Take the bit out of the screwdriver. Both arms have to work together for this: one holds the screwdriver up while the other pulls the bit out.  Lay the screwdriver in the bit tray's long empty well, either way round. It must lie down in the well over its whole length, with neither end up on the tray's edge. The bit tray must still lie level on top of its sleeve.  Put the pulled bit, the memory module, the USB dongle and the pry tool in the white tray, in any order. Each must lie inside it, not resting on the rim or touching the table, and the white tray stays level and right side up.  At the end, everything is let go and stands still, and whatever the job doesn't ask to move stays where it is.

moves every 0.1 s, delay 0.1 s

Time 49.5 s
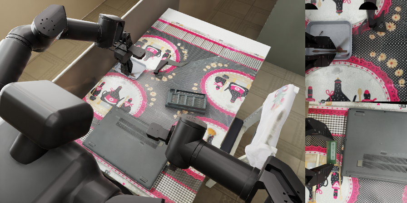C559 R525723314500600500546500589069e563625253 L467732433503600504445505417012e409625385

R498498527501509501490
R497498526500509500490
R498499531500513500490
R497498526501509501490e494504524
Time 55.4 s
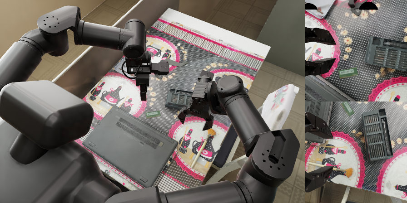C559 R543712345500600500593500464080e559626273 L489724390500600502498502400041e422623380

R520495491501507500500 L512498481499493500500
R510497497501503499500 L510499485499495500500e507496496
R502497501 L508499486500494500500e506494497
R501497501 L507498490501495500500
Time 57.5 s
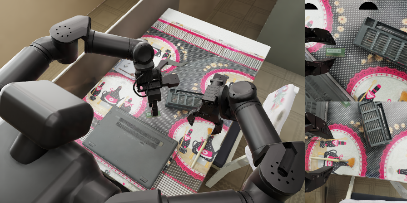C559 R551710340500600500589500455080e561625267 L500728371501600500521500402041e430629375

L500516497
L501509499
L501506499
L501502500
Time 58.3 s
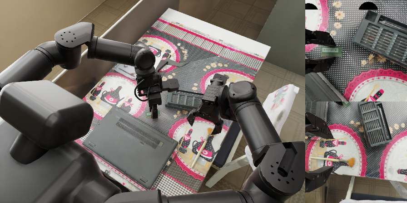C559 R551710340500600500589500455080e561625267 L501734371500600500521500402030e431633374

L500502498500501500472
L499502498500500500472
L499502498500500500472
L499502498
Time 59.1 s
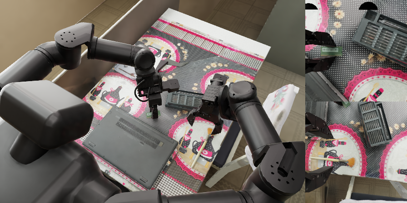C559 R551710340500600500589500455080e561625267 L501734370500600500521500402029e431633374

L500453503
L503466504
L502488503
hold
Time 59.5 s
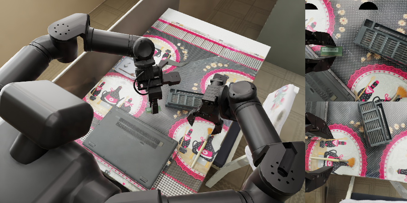C559 R551710340500600500589500455080e561625267 L501722370500600500521500402029e430627375

hold
hold
hold
hold
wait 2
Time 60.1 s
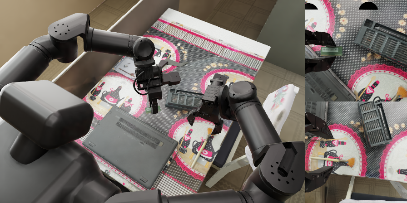C559 R551710340500600500589500455080e561625267 L501722370500600500521500402029e429627376

hold
L496500513
L491500525501499498490
L489500533501498497490
L488501531500498497490
L489501530500498497490
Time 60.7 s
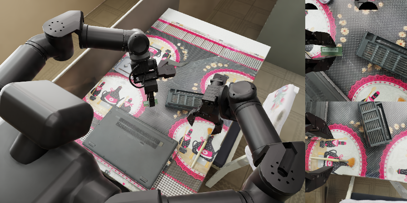C559 R551710340500600500589500455080e561625267 L497722381503600501522501402029e425627378

L493500518
L493500517500500498490
L491500525500500497490
L487500534501498497490
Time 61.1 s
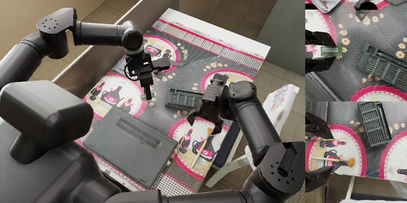C559 R551710340500600500589500455080e561625267 L493722391506600502523500403029e420627381

L495499519e493492503
L494499519500499498490e494491502
L490500528501500498490
L486501536502499498490
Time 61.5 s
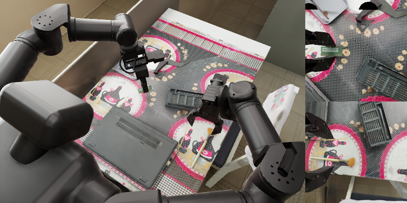C559 R551710340500600500589500455080e561625267 L490722401510600502525500403029e416625382

L493500520
L493500520501499498490
L491500527500499497490
L485501536501498497490
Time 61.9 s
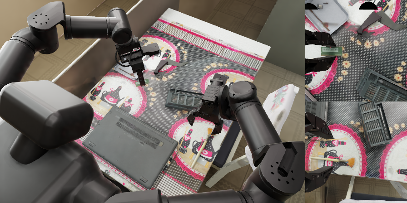C559 R551710340500600500589500455080e561625267 L487723410512599503525500403029e413624383

L492500522
L492500521501499499490
L492500527501499497490
L487501536501498497490
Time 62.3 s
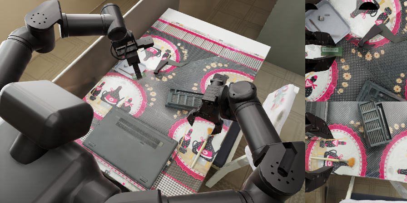C559 R551710340500600500589500455080e561625267 L482723422516599504527500404029e410624384

L491501522
L492502521501499499490
L492504526501499498490
L488505529501498498490
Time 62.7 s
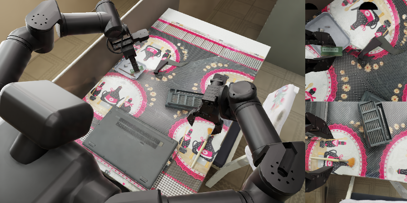C559 R551710340500600500589500455080e561625267 L478723433519598506529500404029e409625384

L492514519
L497523512
L499520503
L499511500
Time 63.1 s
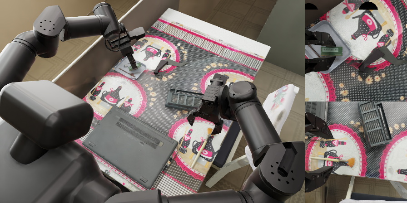C559 R551710340500600500589500455080e561625267 L475729441521598506530500405029e412630384

L501503500500500500514
L501501500500501500512
L501500499500501500509
hold
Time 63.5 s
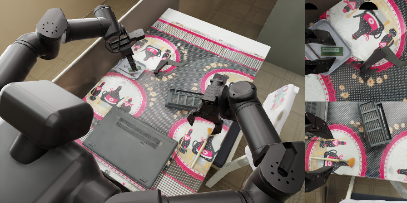C559 R551710340500600500589500455080e561625267 L475731441520598506530500405037e412631383

hold
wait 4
L501486498
L502472496
L503454496
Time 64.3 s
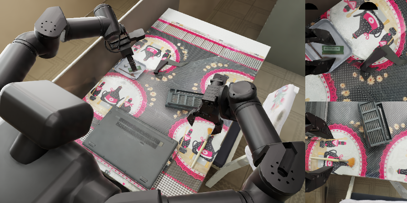C559 R551710340500600500589500455080e561625267 L475728440520598506530500405039e411629384

L503445493
L504463497
L503487500
hold
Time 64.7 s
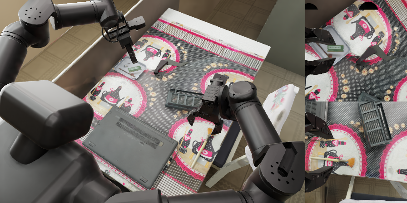C559 R551710340500600500589500455080e561625267 L476712438521598506530500405039e407619385

hold
hold
hold
hold
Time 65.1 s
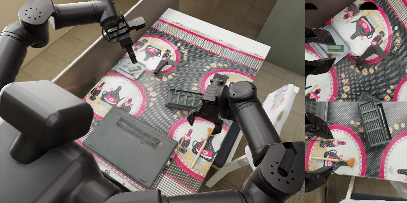C559 R551710340500600500589500455080e561625267 L476712438521598506530500405039e407619385

hold
hold
hold
hold
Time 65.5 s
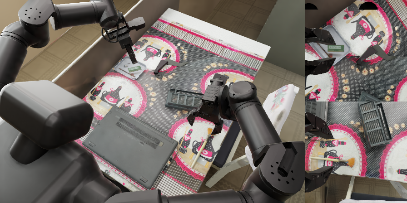C559 R551710340500600500589500455080e561625267 L476712438521598506530500405039e407619385

hold
hold
hold
hold
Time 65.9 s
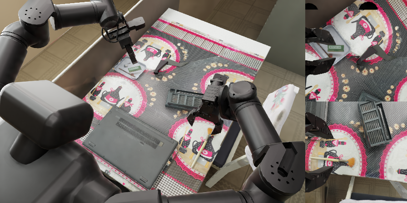C559 R551710340500600500589500455080e561625267 L476712438520598506530500405039e407619385

done
